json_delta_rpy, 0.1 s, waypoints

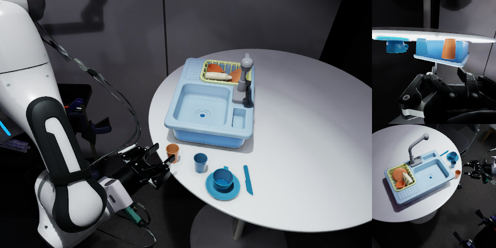R 537 -213 80, 69 73 -3, -73 69 -2, 61. Camera 589 -720 686, 1 72 -70, 100 -2 0

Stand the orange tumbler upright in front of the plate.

{"arm": {"position": {"x": -6.7, "y": 5.8, "z": 12.0}, "rotation": {"roll": 0.7, "pitch": 1.0, "yaw": 0.9}}}
